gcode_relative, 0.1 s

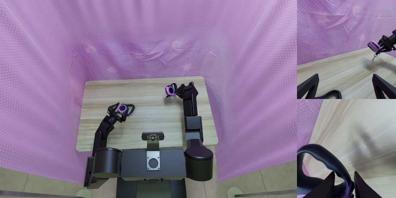R 581 -193 104, 43 51 -75, -50 -56 -66, 29. L 408 190 203, 82 -57 0, -57 -82 11, 80. Camera -146 16 1289, 49 0 -87, -1 -100 -1

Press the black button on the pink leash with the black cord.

T1 G91 G1 X-3.0 Y9.5 Z3.4 A2.7 B-2.4 C2.5 S0.0
T2 G91 G1 X5.1 Y-10.3 Z0.1 A-0.9 B-1.3 C-2.8 S86.2
